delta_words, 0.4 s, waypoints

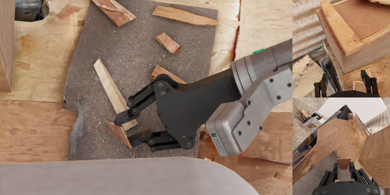R -16 771 414, -90 40 -18, -42 -71 56, 24. L -453 657 468, 29 58 76, 94 -1 -35, 72. Camera 842, 0 86 51, 100 0 0

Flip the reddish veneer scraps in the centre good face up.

R right 4 down 7 near 1 tipnear 48 cw 20 tipright 1 close 4
